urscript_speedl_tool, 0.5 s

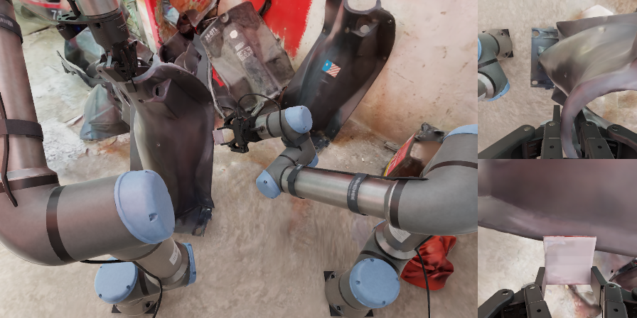R -39 716 588, -74 61 28, -24 -63 74, 49. L -256 449 530, 11 98 -16, 8 15 98, 17. Camera 980, 2 82 57, 100 -3 0

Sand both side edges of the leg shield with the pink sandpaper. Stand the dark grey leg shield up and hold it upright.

speedl(in_tool([0.010, -0.051, 0.012, 0.02, 0.00, 0.03]), a=5) # right
rq_move(144) # right
speedl(in_tool([0.000, 0.000, 0.000, 0.00, 0.00, 0.00]), a=5) # left
rq_move(254) # left
